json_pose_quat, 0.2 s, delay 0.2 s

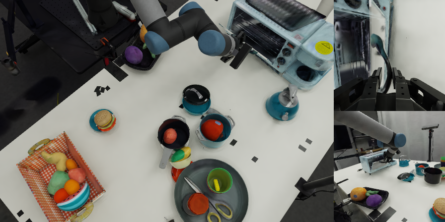R 662 164 139, 5 73 -68, -4 -68 -73, 20. Camera 928 -550 971, -31 34 -89, 74 67 0
{"arm": {"position": [0.662, 0.164, 0.139], "rotation": [0.401, -0.916, 0.026, -0.013], "gripper": 0.020}}

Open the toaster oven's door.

{"arm": {"position": [0.657, 0.116, 0.064], "rotation": [0.500, -0.866, 0.028, -0.018]}}
